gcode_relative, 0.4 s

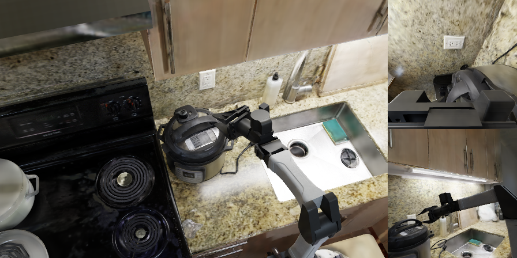R 499 139 281, 89 36 -29, -26 -12 -96, 41. Camera -128 399 1235, 54 -15 -83, -28 -96 0

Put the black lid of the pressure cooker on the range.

G91 G1 X-34.9 Y15.4 Z12.0 A0.7 B-1.1 C-3.0 S40.6
